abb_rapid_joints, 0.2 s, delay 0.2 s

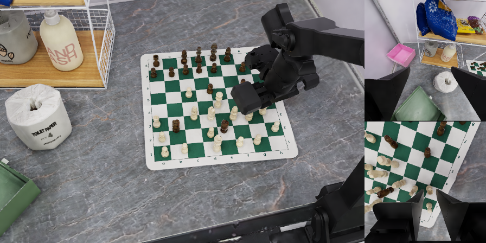R joints 2 94 57 -42 -2 -11, 312 -289 45, 18 4 -98, 23 -97 0, 26. L joints 0 70 74 -44 0 0, 354 305 293, 77 0 -64, 0 -100 0, 86. Camera -125 3 712, 53 -12 -84, -21 -98 1
T_ROB_R: MoveAbsJ [1.8,93.9,56.6,-42.3,-2.0,-11.1], vmax, fine, tool0;
T_ROB_R: g_MoveTo 26.0;
T_ROB_L: MoveAbsJ [0.0,69.7,74.0,-43.9,0.0,0.1], vmax, fine, tool0;
T_ROB_L: g_MoveTo 86.0;

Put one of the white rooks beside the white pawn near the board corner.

T_ROB_R: MoveAbsJ [1.7,95.6,54.5,-38.5,-2.1,-11.3], vmax, fine, tool0;
T_ROB_R: g_MoveTo 25.9;
